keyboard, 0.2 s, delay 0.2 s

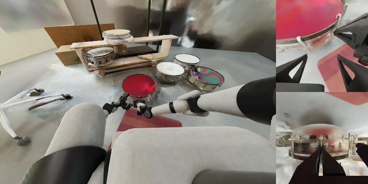R 4 604 459, -2 53 85, -100 0 -2, 4. L -94 612 441, 59 62 52, 66 0 -75, 89. Base. Camera 739, -1 73 69, 100 1 0

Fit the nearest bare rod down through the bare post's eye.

R> a1 f2 s1 x4 L> x1
